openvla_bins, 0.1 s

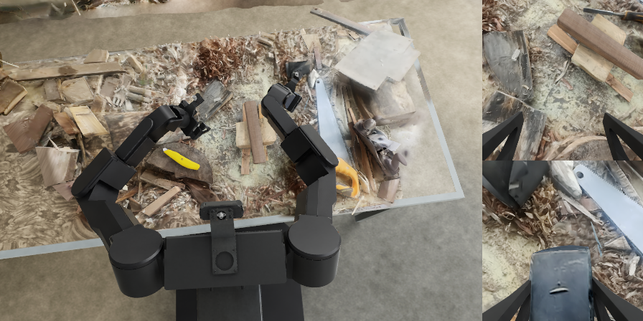R 187 -240 1340, 33 -8 94, 78 58 -22, 60. L -144 -141 1223, 55 -4 84, 59 72 -36, 85. Camera 1292, -1 -29 -96

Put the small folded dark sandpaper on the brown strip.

119 136 124 129 123 114 76 128 128 128 128 128 128 215
